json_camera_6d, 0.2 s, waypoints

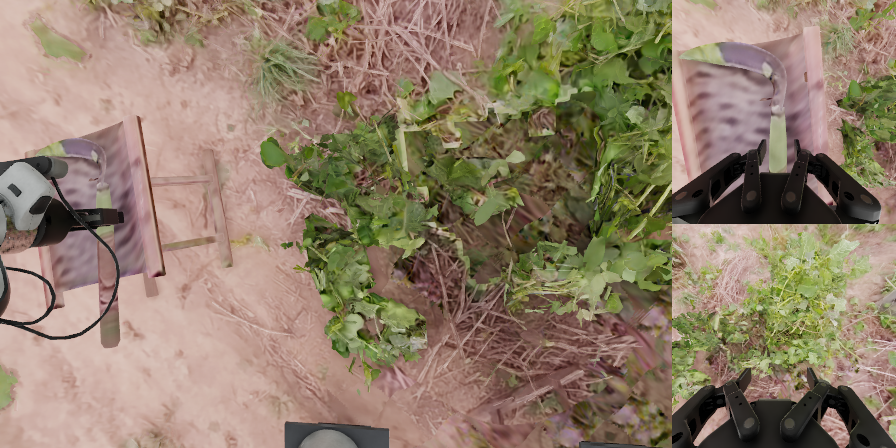R 571 157 427, 17 -47 87, 98 -2 -20, 90. L -422 -8 783, 22 -4 97, 97 -10 -23, 50. Camera 1033, -16 0 -99
{"right": {"position": [0.571, 0.157, 0.427], "rotation": [-0.108, -0.883, -0.456, 0.980, -0.018, -0.197], "gripper": 0.090}, "left": {"position": [-0.422, -0.008, 0.783], "rotation": [-0.102, -0.995, -0.017, 0.970, -0.096, -0.226], "gripper": 0.050}}

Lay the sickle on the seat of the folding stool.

{"right": {"position": [0.571, 0.157, 0.427], "rotation": [-0.108, -0.883, -0.456, 0.980, -0.018, -0.197], "gripper": 0.090}, "left": {"position": [-0.426, -0.007, 0.756], "rotation": [-0.108, -0.994, -0.015, 0.969, -0.102, -0.225], "gripper": 0.049}}
